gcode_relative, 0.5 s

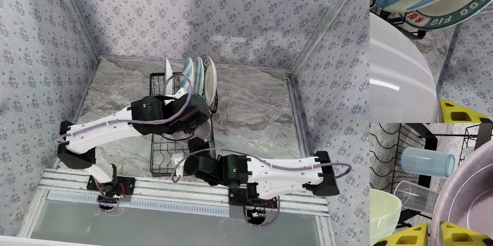R 129 -28 234, 79 43 -45, 38 24 89, 7. L 175 -59 354, 58 -50 -63, 31 -59 75, 7. Camera -195 -22 947, 49 3 -87, 9 -100 1

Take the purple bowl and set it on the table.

T1 G91 G1 X0.5 Y0.1 Z0.8 A0.7 B-0.2 C-0.5 S0.0
T2 G91 G1 X-0.2 Y-0.8 Z0.9 A-0.2 B0.1 C0.0 S27.5
